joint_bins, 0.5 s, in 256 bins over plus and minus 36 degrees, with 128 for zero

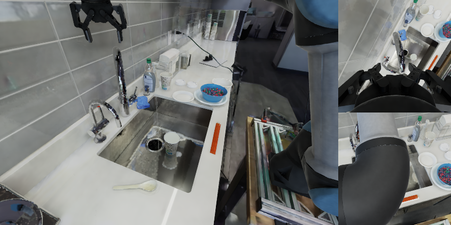R joints -182 -61 50 -84 -99 56, 716 71 584, 9 -15 -98, -85 -52 0, 85. Camera 317 475 698, 30 -74 -60, -91 -40 4

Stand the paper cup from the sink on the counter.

125 125 133 126 132 104 255
